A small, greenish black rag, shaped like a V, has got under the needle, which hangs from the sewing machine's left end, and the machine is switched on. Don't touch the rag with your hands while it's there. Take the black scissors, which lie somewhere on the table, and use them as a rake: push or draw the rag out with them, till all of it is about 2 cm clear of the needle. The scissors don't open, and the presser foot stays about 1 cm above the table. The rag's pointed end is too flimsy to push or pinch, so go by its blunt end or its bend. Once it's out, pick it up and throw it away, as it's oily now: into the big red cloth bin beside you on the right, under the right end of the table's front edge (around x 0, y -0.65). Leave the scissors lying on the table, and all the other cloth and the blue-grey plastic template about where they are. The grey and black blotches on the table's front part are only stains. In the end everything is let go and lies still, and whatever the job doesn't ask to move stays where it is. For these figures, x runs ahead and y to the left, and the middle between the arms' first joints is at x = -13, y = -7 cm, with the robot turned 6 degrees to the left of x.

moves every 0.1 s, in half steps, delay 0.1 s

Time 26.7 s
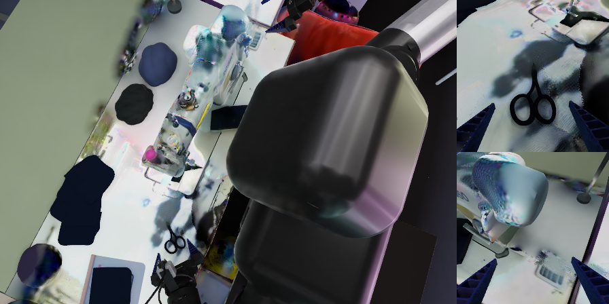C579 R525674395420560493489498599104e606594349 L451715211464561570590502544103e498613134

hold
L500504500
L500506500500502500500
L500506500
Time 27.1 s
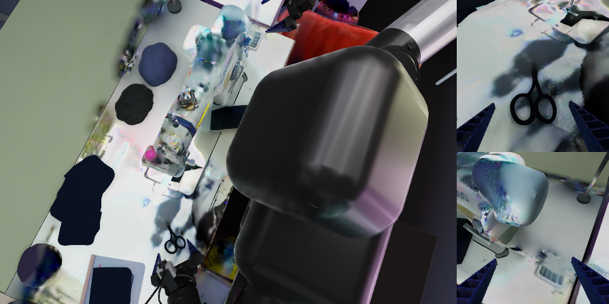C579 R525674395420560493489498599104e606594349 L451715211465561571590502543103e497614134

L499506498502502499500
L501506497
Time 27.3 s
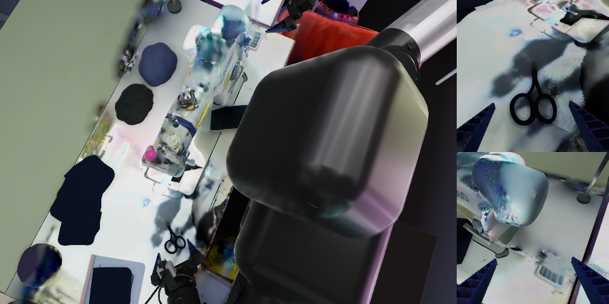C579 R525674395420560493489498599104e606594349 L451716211465561571590501543103e496614134

L501508497500502500500
L500508500
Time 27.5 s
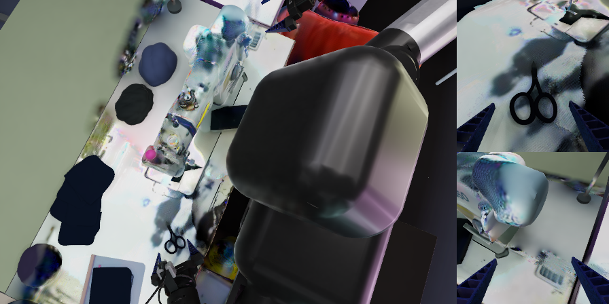C579 R525674395420560493489498599104e606594349 L451717210466561572591501542103e496614135

L500508500502502499500
L500506500
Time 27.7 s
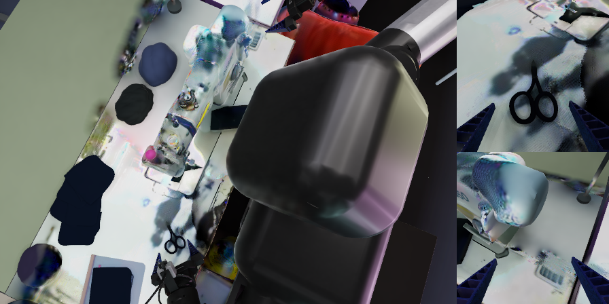C579 R525674395420560493489498599104e606594349 L451717210466561572591501542103e495615135

L499506498
L500506500
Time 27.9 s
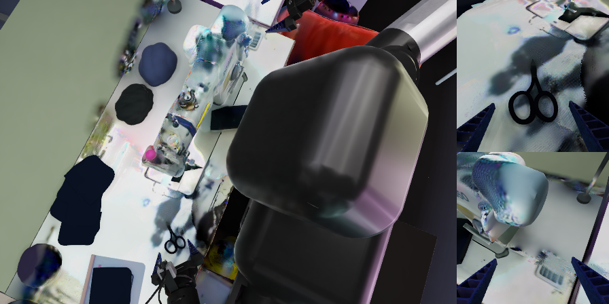C579 R525674395420560493489498599104e606594349 L450718210467561572591501541103e494615135

L500508500502502499500
L501508502
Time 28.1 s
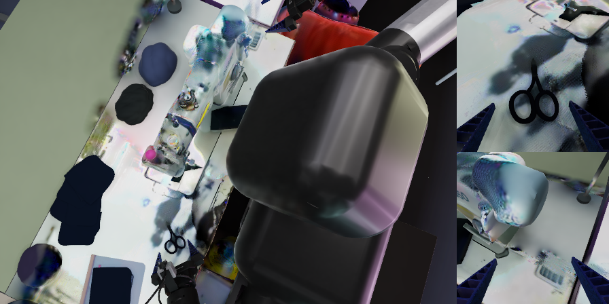C579 R525674395420560493489498599104e606594349 L451719210467560573591500541103e494616135

L500508500
L501506502
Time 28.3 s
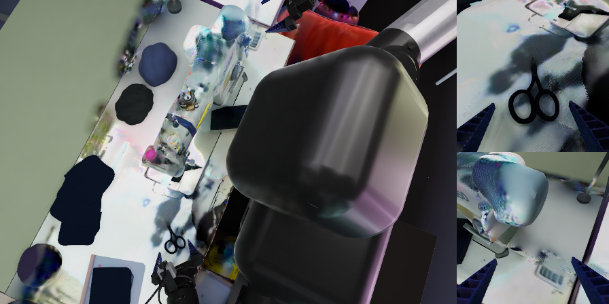C579 R525674395420560493489498599104e606594349 L450720210468560573591500540103e493616136

L501506502
L501506502
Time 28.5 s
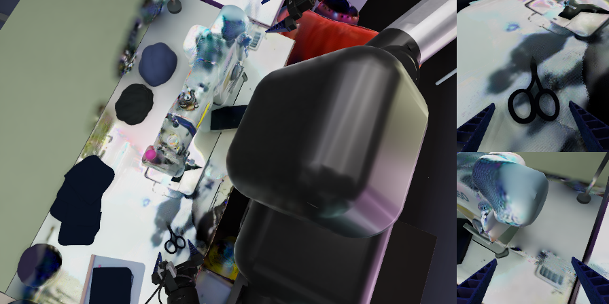C579 R525674395420560493489498599104e606594349 L450720210468560573591500540103e493617136

L501508502
L501506502
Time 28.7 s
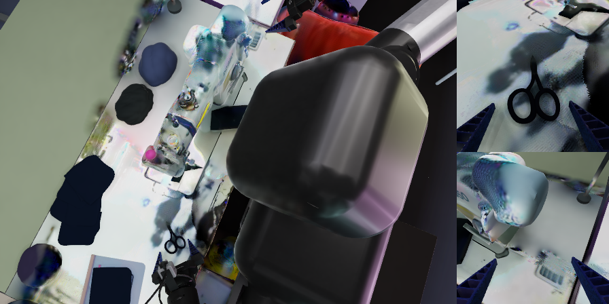C579 R525674395420560493489498599104e606594349 L450721210468560573591500540103e493617136

L500506500
L500508500
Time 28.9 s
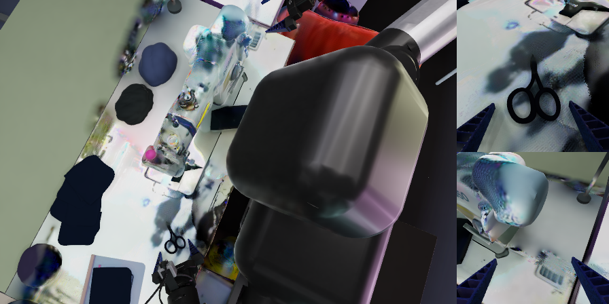C579 R525674395420560493489498599104e606594349 L450721210468560573591500540103e493618136

L503506501
L503506501
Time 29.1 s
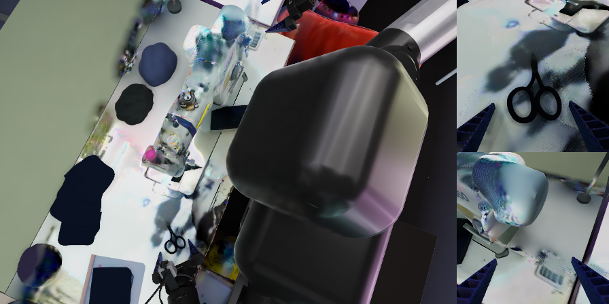C579 R525674395420560493489498599104e606594349 L450722210468560573591500540103e493619136

L501508502
L502510499
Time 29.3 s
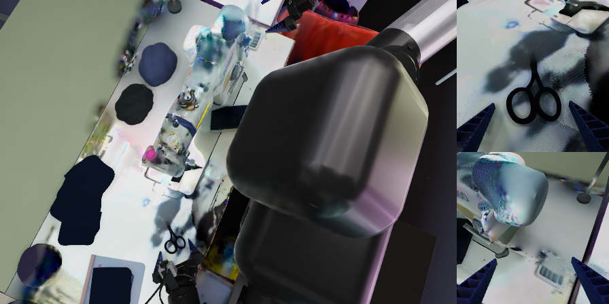C579 R525674395420560493489498599104e606594349 L450722211467559574591500540103e493619136

L500500500
L500500500500500500500
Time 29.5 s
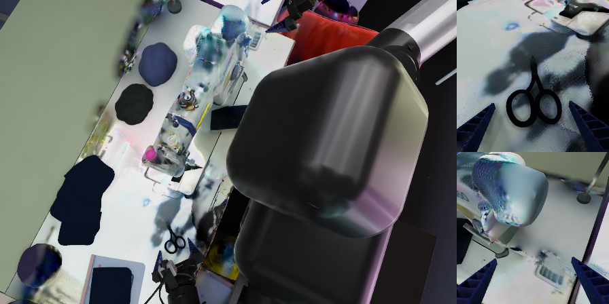C579 R525674395420560493489498599104e606594349 L450722211467559574591500540103e493619136

hold
hold
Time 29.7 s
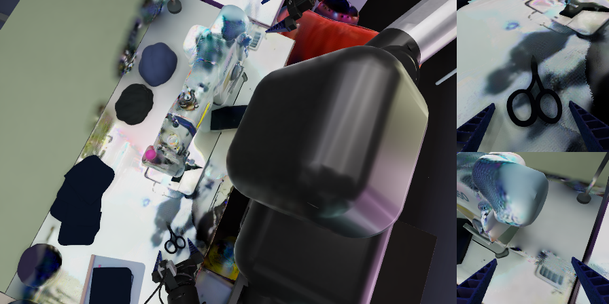C579 R525674395420560493489498599104e606594349 L450722211467559574592500540103e493619136

hold
hold
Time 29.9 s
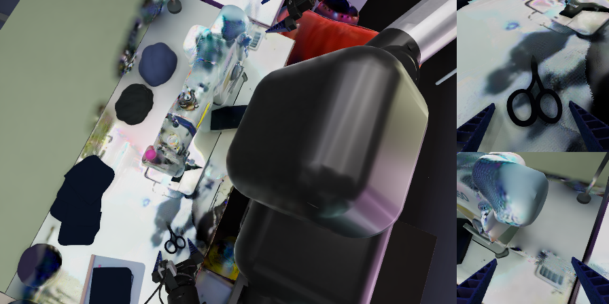C579 R525674395420560493489498599104e606594349 L450722211467559574592500540103e493619136

L501502502500500500460
L500502500500500500460
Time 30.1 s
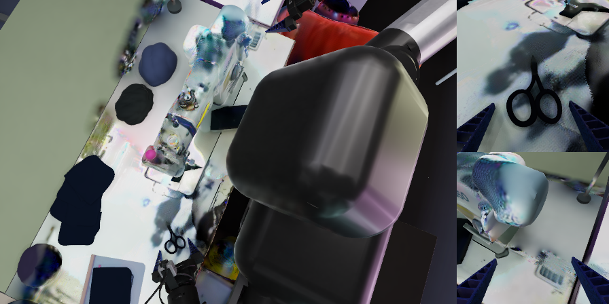C579 R525674395420560493489498599104e606594349 L450722211467559574592500540089e493620136

L499500498500500500460
L501500497500500500460
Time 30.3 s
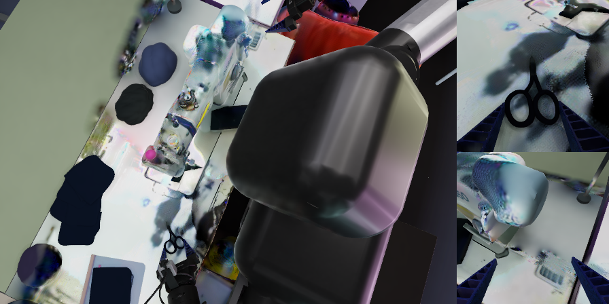C579 R525674395420560493489498599104e606594349 L450722211467559574592500540073e493620136

L501500497500500500460
L501500497500500500460
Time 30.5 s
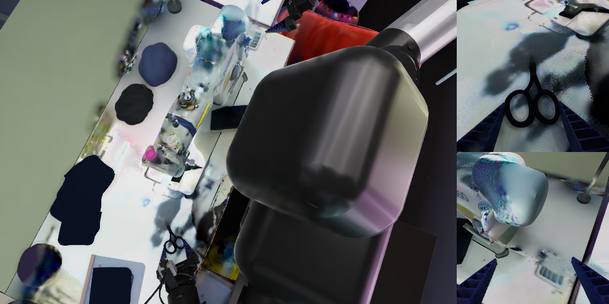C579 R525674395420560493489498599104e606594349 L450722211467559574592500540073e493620136

L499482503
L498462505
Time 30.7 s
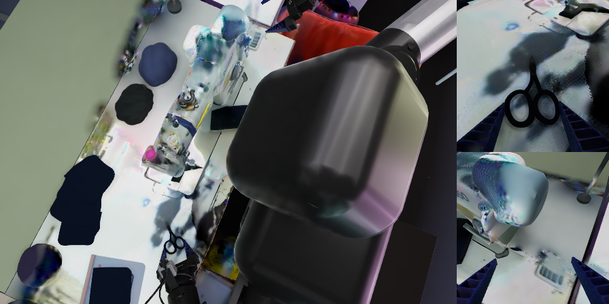C579 R525674395420560493489498599104e606594349 L450721210467560573591500541073e493618136

L493444520
L491438527
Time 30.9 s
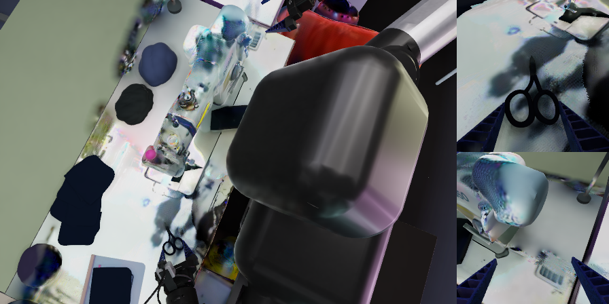C579 R525674395420560493489498599104e606594349 L449716211467560573591500541073e493614135

L487428539
L487424544
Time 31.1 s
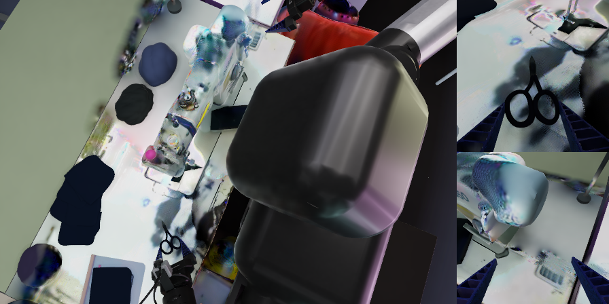C579 R525674395420560493489498599104e606594349 L448709215467560573591500541073e493610135

L492452529
L501484513
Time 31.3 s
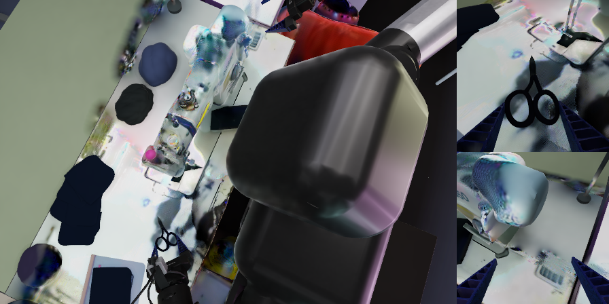C579 R525674395420560493489498599104e606594349 L447704218467559574592500540073e493607134

hold
L500496504
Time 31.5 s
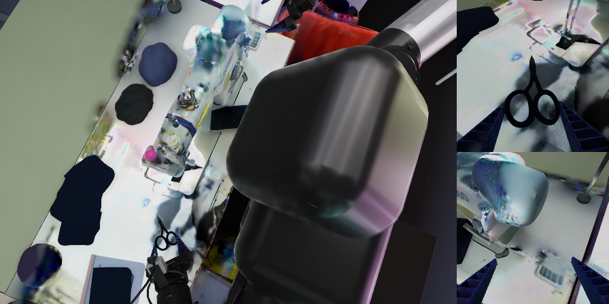C579 R525674395420560493489498599104e606594349 L447704218467559573592500540073e493606134

L500496504
L500496504
L500496504
L499496503
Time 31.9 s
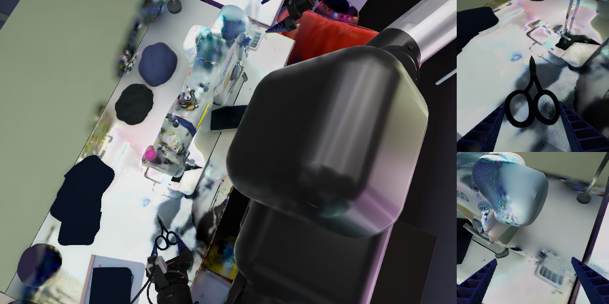C579 R525674395420560493489498599104e606594349 L447704218467559574592500540073e493606134

hold
hold
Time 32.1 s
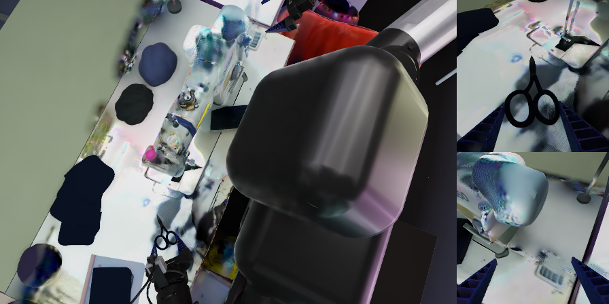C579 R525674395420560493489498599104e606594349 L447703218467559574591500540073e493606134

hold
L494500502e498502501
L481498505504500505490e496512501
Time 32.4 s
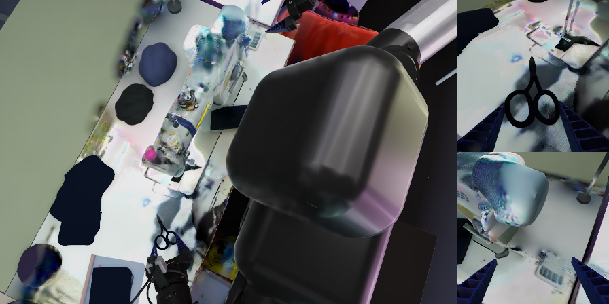C579 R525674395420560493489498599104e606594349 L447703219467559574592500540073e492607135

L463496510507502512490e495524504
L451496517510504515490e490534506
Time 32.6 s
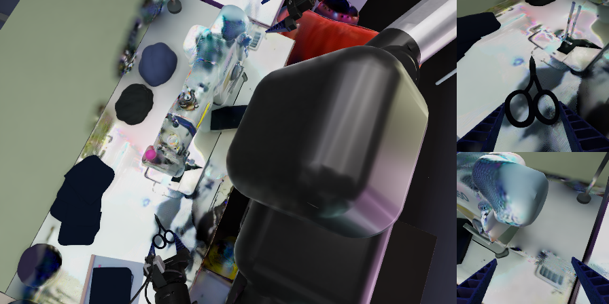C579 R525674395420560493489498599104e606594349 L443703220466555576592503539073e492609135

L442494527513506516490e483544511
L444496537513512516490e475550518
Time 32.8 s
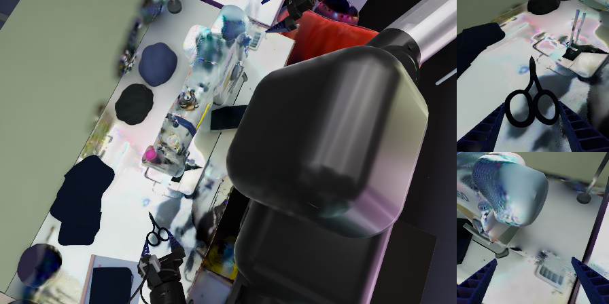C579 R525674395420560493489498599104e606594349 L438702223464549579592506538073e490613136

L451498549515518516490e466554524
L459502559514522514490e457556534
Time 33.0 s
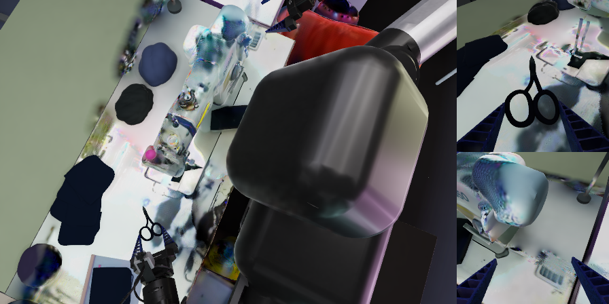C579 R525674395420560493489498599104e606594349 L433701228467542584594510531073e487619139

L470510566511526511490e451554540
L480516570506532509490e444548548
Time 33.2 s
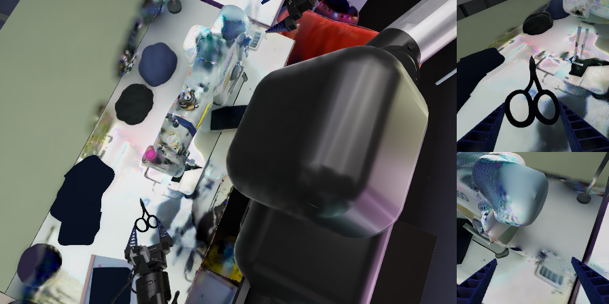C579 R525674395420560493489498599104e606594349 L430702235475537589597512522073e482625143

L490522568500536504490e440540556
L496526562493538503490e439530558
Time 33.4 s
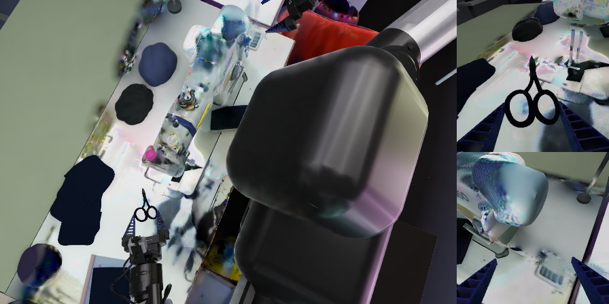C579 R525674395420560493489498599104e606594349 L430704243487537592599513509073e476629148

L499530552488536503490e440522562
L497532542486532501490e444514560
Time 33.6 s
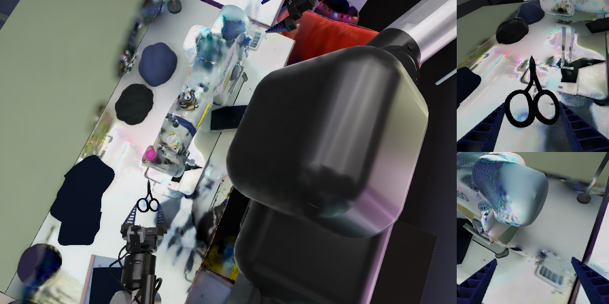C579 R525674395420560493489498599104e606594349 L431708248500541591599514494073e470632154

L496532529484528502490e452508558
L493526520484524502490e461502548
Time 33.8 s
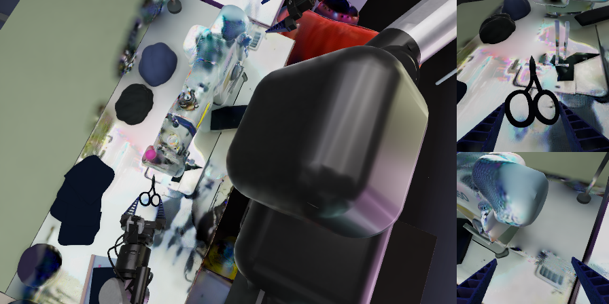C579 R525674395420560493489498599104e606594349 L431711252509546588597514482073e465633160

L492520512486518501490e470498538
L491510506490508502490e483498522
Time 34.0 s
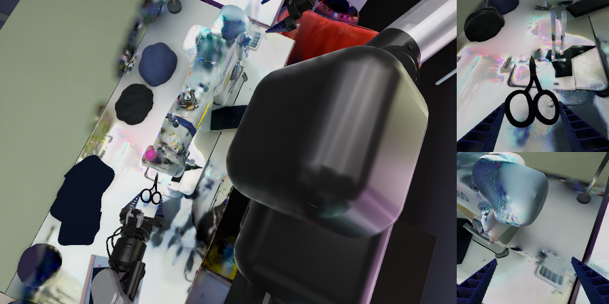C579 R525674395420560493489498599104e606594349 L430713253515551585596513475073e462633164

L496504500e494498507
hold
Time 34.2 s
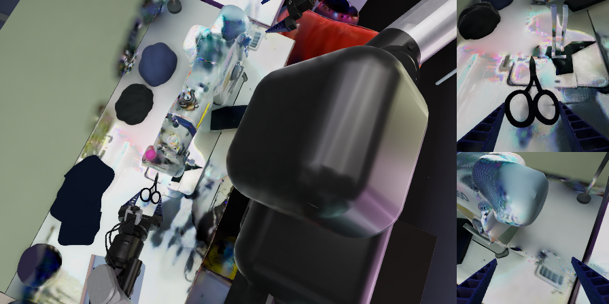C579 R525674395420560493489498599104e606594349 L430714253516552584596513474073e461633165

hold
hold
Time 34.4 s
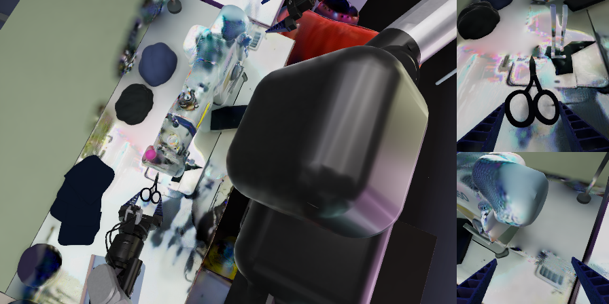C579 R525674395420560493489498599104e606594349 L430714253516552584596513474073e460633166

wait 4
L507508512496502495490e494502511
L526524539487502488490e480500531
L538532558479502485490e471496546
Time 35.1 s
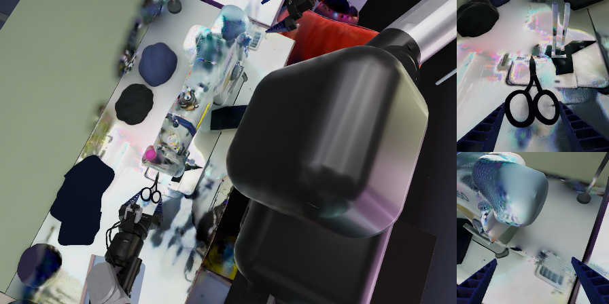C579 R525674395420560493489498599104e606594349 L431716256518556581596507474073e459632168

L533522547483504489490e474494538
L515506522495502498490e488496518
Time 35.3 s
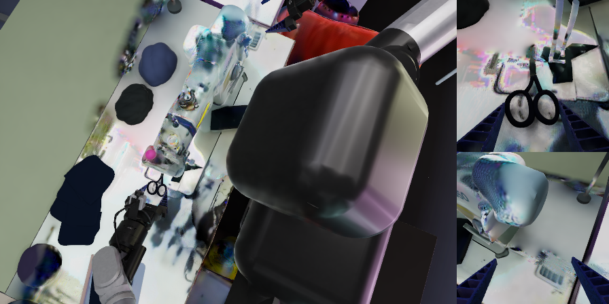C579 R525674395420560493489498599104e606594349 L435719262522560577596501472073e456632172

L503502503
hold
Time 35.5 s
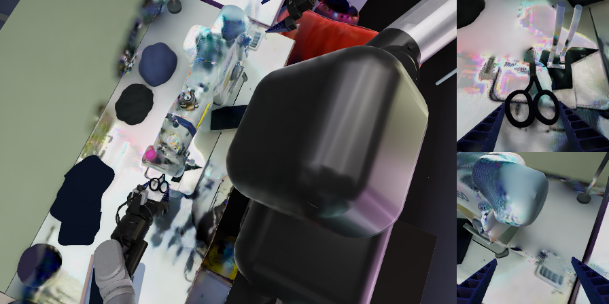C579 R525674395420560493489498599104e606594349 L436719262522560577596501473073e456631173

hold
hold
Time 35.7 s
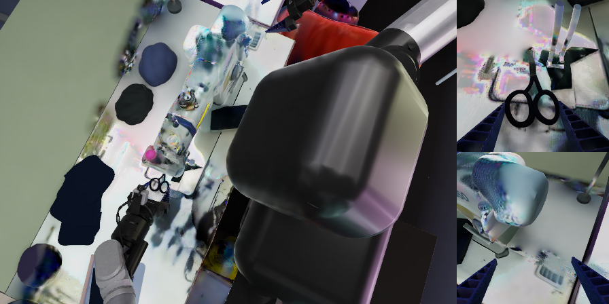C579 R525674395420560493489498599104e606594349 L436719262522560577596501473073e456631173

L499504498
L499506498
L501508502499502498490
